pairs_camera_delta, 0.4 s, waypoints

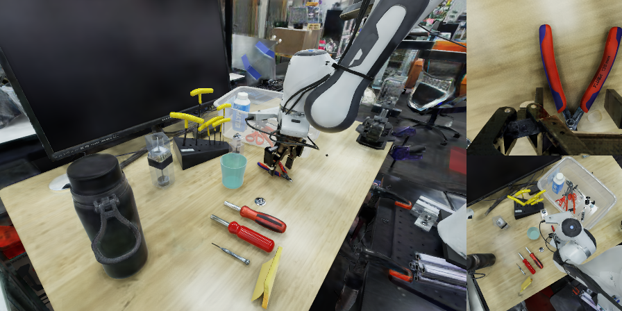R 147 44 705, -8 80 60, 84 -27 47, 66. Camera 434, 5 -83 -55

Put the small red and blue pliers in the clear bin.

position x=+1 y=-1 z=+1 rotation rx=+0.2 ry=+0.5 rz=+0.2 grip=+1
